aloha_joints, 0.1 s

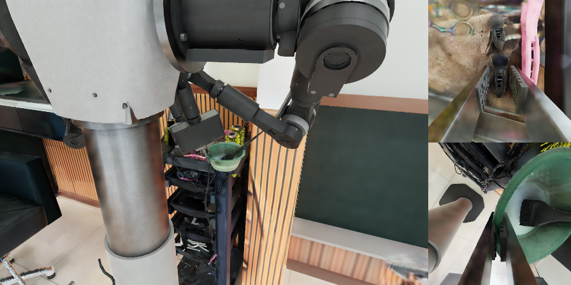R joints -49 98 15 -112 27 133 47, 248 -95 104, 27 -18 -95, 61 -72 32, 4. L joints -111 -89 151 -101 -29 88 22, 429 50 16, 0 -39 -92, -100 0 0, 24. Camera -393 -384 462, 85 35 -40, 38 -92 -1
[-1.938, -1.557, 2.636, -1.758, -0.506, 1.541, 0.392, 0.30, -0.856, 1.710, 0.253, -1.950, 0.467, 2.328, 0.826, 0.05]

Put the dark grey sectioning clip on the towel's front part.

[-1.942, -1.555, 2.631, -1.769, -0.512, 1.555, 0.391, 0.29, -0.856, 1.710, 0.253, -1.950, 0.467, 2.328, 0.826, 0.00]
